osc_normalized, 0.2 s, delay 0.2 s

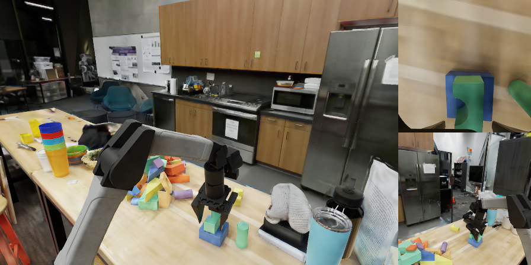R 368 -172 70, 19 1 -98, 0 -100 -1, 68. Camera -136 -382 556, 85 42 -33, 45 -89 1

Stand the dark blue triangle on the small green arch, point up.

[-0.042, 0.113, 0.159, -0.013, -0.027, 0.217, -0.84]
